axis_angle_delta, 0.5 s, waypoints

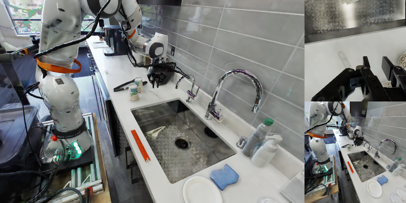R 525 255 304, -4 1 -100, -99 13 5, 28. Camera 127 -585 811, 34 75 -57, 92 -38 5

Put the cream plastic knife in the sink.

position: 5.1 7.0 -8.8; rotation: 0.00 -0.09 1.00 25.8; gripper: 2.8
